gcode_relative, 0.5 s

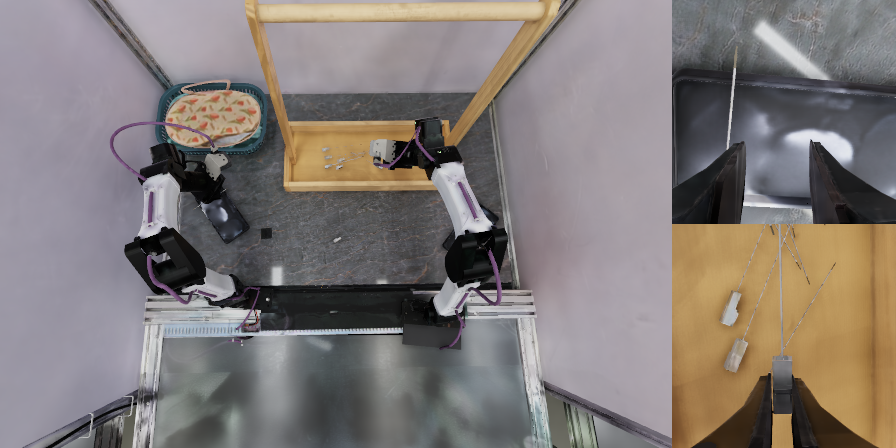R 470 -127 134, 32 59 -74, 91 3 41, 8. L 318 410 90, 32 -34 -88, -66 -75 5, 29. Camera 47 10 1004, 21 2 -98, 9 -100 0

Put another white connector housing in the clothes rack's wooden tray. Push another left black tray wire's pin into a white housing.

T1 G91 G1 X51.4 Y-38.2 Z-52.4 A-2.3 B6.3 C-10.8 S0.0
T2 G91 G1 X6.4 Y15.4 Z-25.1 A0.3 B-1.0 C-2.4 S30.3
